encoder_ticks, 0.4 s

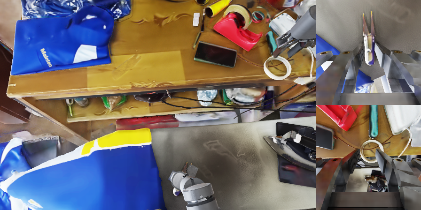R joints -20 79 65 -40 28 102 7, 684 -333 80, 6 0 -100, -1 -100 0, 40. L joints -104 -107 165 -96 -6 112 -46, 315 7 -92, 7 -3 -100, -53 -85 -1, 25. Camera 311 96 685, 34 -3 -94, -5 -100 1
1818,2941,2785,1594,2368,3208,2128,40,866,833,3923,959,1977,3328,1526,25

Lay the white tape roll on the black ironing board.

1818,2941,2785,1594,2368,3208,2128,41,873,827,3919,959,1987,3330,1531,42
